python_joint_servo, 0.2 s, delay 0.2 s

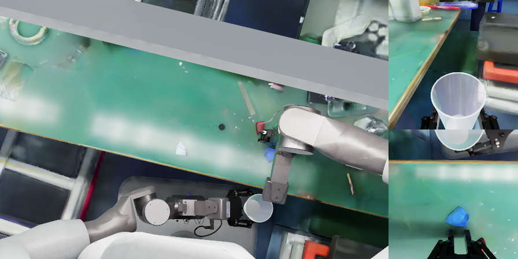R joints 91 50 -126 -113 -26 -14 57, 309 -195 11, 4 0 -100, 13 99 1, 16. L joints 0 20 68 -80 -1 -11 -17, 150 -173 -69, 8 -95 -31, -100 -9 1, 56. Camera 151 -20 1113, 15 2 -99, 10 -99 0
right.servo_j([1.589, 0.878, -2.206, -1.975, -0.447, -0.243, 0.987])
right.gripper.move(0.016)
left.servo_j([0.000, 0.358, 1.196, -1.404, -0.024, -0.198, -0.297])
left.gripper.move(0.056)

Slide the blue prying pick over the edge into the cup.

right.servo_j([1.586, 0.889, -2.208, -1.992, -0.452, -0.234, 0.990])
left.servo_j([-0.024, 0.341, 1.186, -1.382, -0.039, -0.197, -0.317])
left.gripper.move(0.043)
